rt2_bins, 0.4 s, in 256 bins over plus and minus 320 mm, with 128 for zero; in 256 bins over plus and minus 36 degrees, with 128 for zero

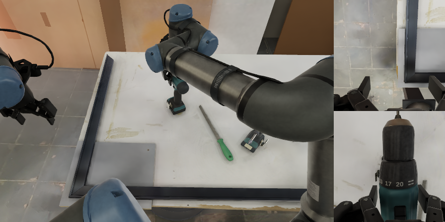R 630 -16 171, 0 0 -100, 40 -92 0, 61. L 339 426 280, 0 -1 -100, 0 -100 1, 87. Camera -49 21 867, 60 1 -80, 1 -100 0

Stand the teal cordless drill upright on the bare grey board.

0 128 128 128 128 128 128 223 128 128 128 128 128 128 1
